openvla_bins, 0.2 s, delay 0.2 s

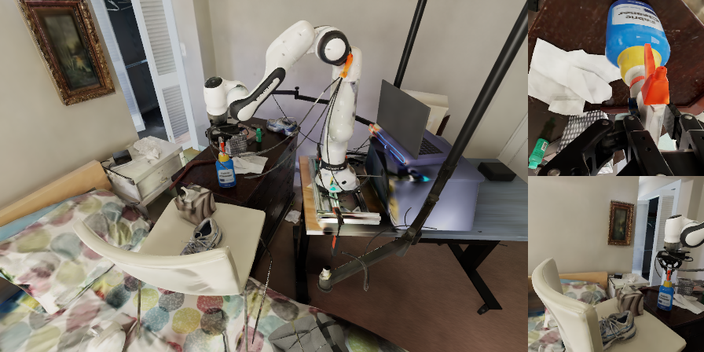R -207 -158 1244, -5 57 82, -96 19 -19, 23. Camera 902, 0 -79 -62

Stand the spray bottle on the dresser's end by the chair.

128 128 128 129 128 128 0
